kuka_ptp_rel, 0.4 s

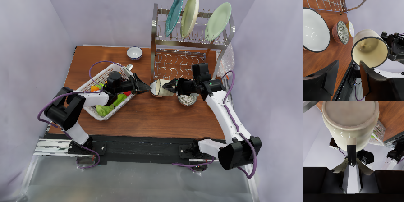R joints 16 68 65 -50 -29 109, 265 -114 258, 37 61 -70, -90 4 -43, 14. L joints -29 96 42 42 37 -62, 309 -16 169, 39 -90 -17, -26 -28 92, 43. Camera -158 -35 916, 46 0 -89, 3 -100 2

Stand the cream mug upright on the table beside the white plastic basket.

R: PTP_REL {A1 0.15, A2 -0.09, A3 0.12, A4 0.05, A5 0.19, A6 0.45}
R: GRIP(0.5)
